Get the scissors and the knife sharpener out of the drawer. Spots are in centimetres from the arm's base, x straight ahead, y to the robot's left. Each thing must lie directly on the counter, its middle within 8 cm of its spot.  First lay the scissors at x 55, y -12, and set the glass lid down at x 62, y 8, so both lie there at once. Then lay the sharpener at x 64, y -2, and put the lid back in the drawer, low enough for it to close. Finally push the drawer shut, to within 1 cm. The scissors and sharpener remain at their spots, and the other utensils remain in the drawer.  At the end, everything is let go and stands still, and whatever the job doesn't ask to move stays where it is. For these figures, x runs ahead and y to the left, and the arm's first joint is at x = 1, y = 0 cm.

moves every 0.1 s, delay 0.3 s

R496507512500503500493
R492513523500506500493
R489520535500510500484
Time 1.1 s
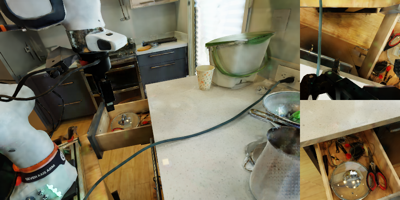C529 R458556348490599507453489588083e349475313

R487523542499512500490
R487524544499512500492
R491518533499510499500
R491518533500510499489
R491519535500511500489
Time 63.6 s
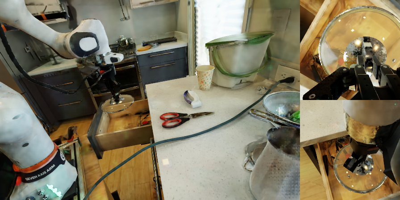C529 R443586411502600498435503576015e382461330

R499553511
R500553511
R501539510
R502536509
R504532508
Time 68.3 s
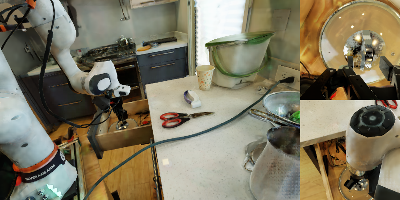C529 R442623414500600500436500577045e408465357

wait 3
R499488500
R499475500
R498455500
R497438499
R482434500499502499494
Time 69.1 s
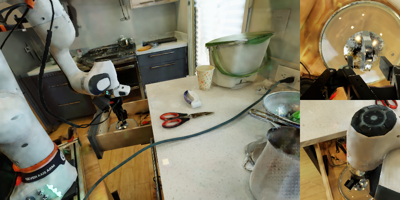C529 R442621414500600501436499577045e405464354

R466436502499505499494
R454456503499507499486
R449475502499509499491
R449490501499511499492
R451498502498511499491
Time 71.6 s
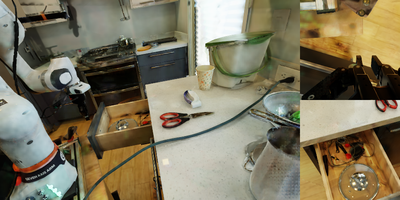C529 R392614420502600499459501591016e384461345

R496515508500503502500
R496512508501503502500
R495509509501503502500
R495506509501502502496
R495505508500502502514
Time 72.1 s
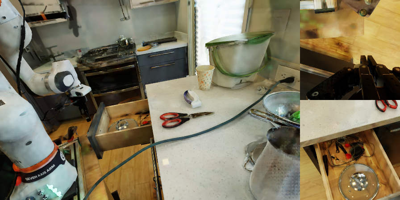C529 R392617419502600499459502591004e387461349

R496504508
R496504508
R496504508500502502493
R497503506500501502486
R498502504500501501488
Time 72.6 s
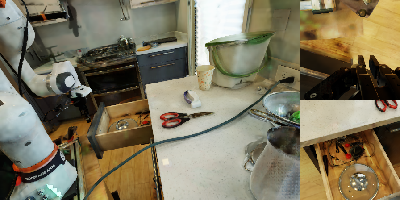C529 R392618420502600500460501592018e388462351

R499501502
hold
hold
R501499499
R501499498
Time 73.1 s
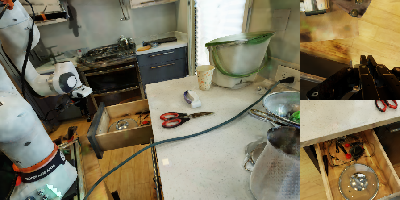C529 R391619422500600499461500592004e391462354

R501499498
R501499498
R501499498
R501499498
R501499498
R501499498
R501499498
R501499499
R501499499
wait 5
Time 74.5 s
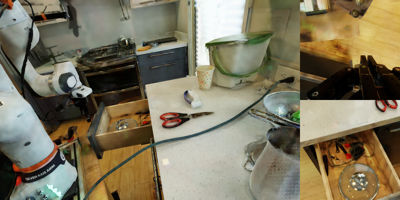C529 R391619422500600500461500592004e390462354

hold
R509500501
R518500502
R527500503
R535500504
R543500505
R549500507
R543501507
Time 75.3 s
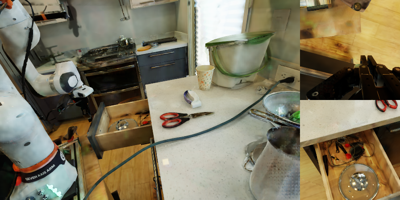C529 R396619422501600500463501593004e391462353

R550501508
R553502508
R547502508499498502496
R551503509499498502514
R553503509499498502500
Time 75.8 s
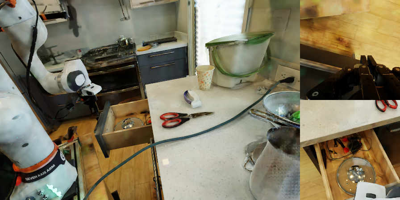C529 R408618423502600501463500593004e395462354

R548503508499498502500
R552504506498498501493
R555505505498498499486
R549505505498498499488
R552505507498498498500
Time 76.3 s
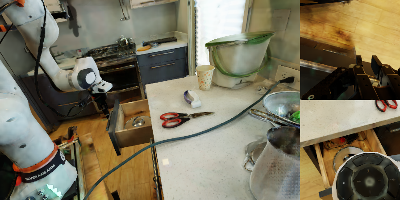C529 R423617425503600502463499593016e400463355

R555504508498499497500
R550504508498499497500
R554504508498500497500
R557504509499501496496
R552504508499501497514
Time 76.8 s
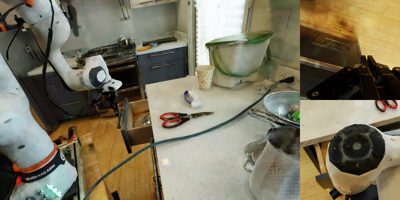C529 R437618426508600502460501592004e406465357

R556504508499501496500
R559504508499501496500
R555505505498501496493
R554506503498501496486
R550506503498501496488
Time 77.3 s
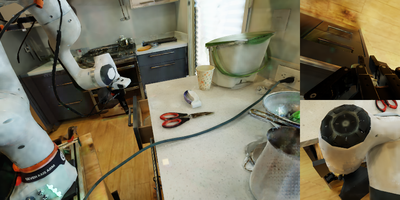C529 R451617428513599503460502592018e412466358

R544506504498501497500
R540506504498501497500
R535506504
R531506503
R528506503
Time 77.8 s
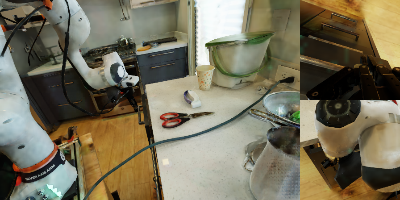C529 R465617429518598503461504592004e417468360

R527506502498500498496
R527506501498500498514
R528506500
R528506501
R526506499498501499493
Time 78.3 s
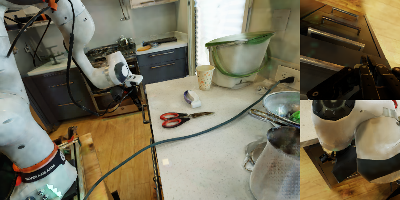C529 R469617430519598504461504592003e419469361

R523506497498501499486
R520506497498500499488
R517506498
R516506499
R516506499
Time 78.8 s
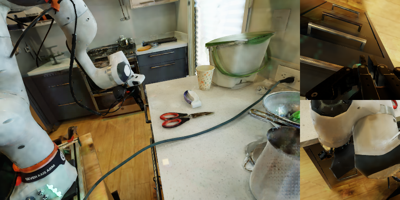C529 R471617431520598504462505592004e420470362

R515506499
R513505499
R511502499
R500500500500500500496
R500500500500500500514
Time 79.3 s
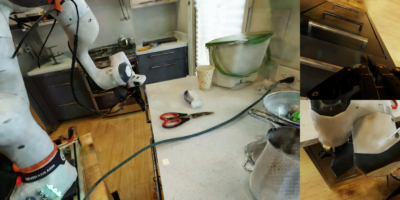C529 R473619431520598503461505592004e421471362

hold
hold
R501498499500500500493
R502497498500501500486
R501496498500501500488
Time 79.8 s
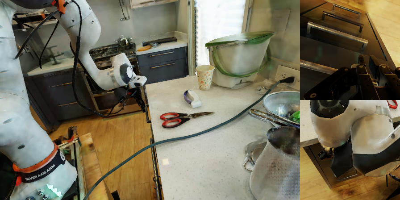C529 R472620431519598503461505592018e422472363

R500496500
R499496501
R499496501
R489491500
R478486499
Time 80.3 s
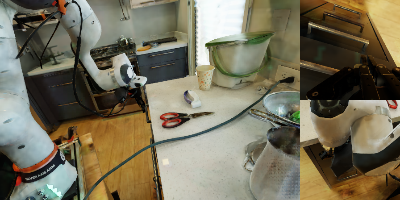C529 R473620430519598502461506592004e421471363

R465476497501500500540
R452467495501500500540
R448465491500501500540
R449467487499501500540
R461476485498501500540
R471486484498501501540
R478493484498501501540
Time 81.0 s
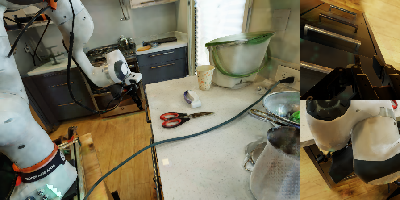C529 R465613433520598504461504592032e416468360

R481497486498501501535
R481498487498500501526
R482498488499500501518
R484497490499500501509
R489496493
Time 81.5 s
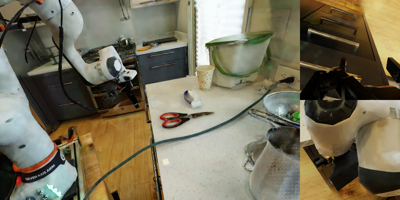C529 R462610431521598504461505592074e410466357

R494496496
R499498499
hold
R502502502
R502502502
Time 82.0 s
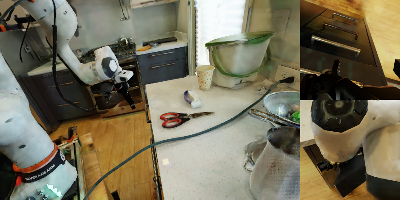C529 R458609429520598503462505592083e408464355

R502502502
R502502502
R502502502
R502502502
R502502502
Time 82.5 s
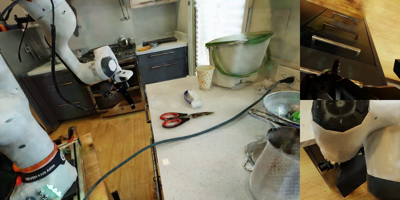C529 R458609429520598503461505592083e407464355

R502502502
R502502502
R502502502
R501502501
hold
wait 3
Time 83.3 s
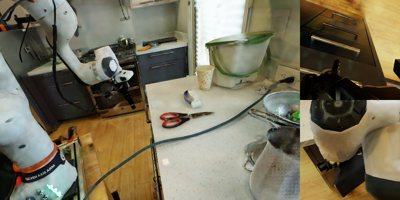C529 R458609429520598503461505592083e408464355

hold
hold
hold
hold
hold
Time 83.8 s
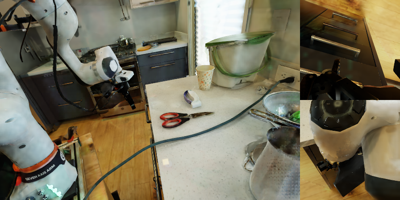C529 R458610429520598503461505592083e408465355

hold
hold
hold
hold
hold
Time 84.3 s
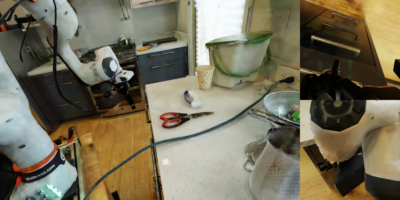C529 R458610429520598503461505592083e408465355

hold
hold
hold
hold
hold
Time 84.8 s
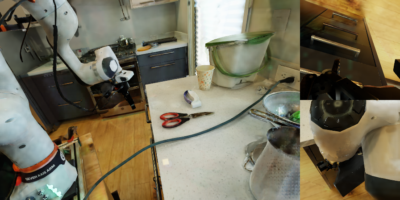C529 R458610429520598503461505592083e408465355

done
